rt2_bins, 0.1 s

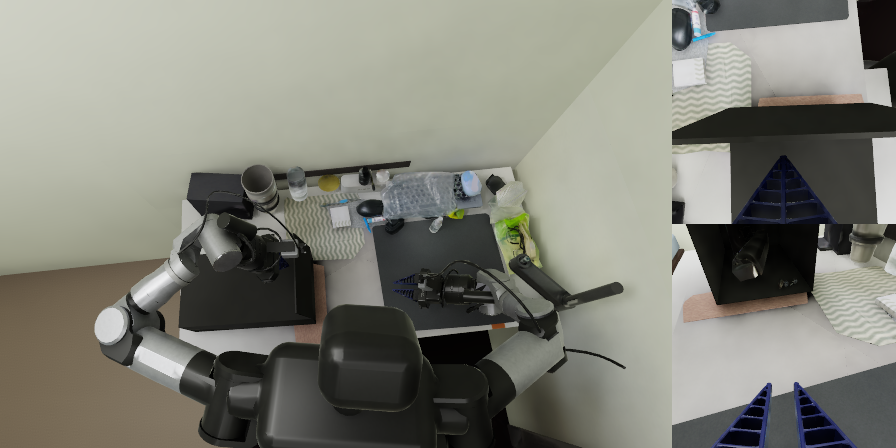R 309 -148 75, 7 92 -38, 100 -8 -1, 21. L 311 178 271, 6 -47 -88, -99 -12 0, 0. Camera 50 22 1359, 34 2 -94, 6 -100 0

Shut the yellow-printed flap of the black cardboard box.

0 128 128 128 128 128 128 204 128 128 128 128 128 128 255
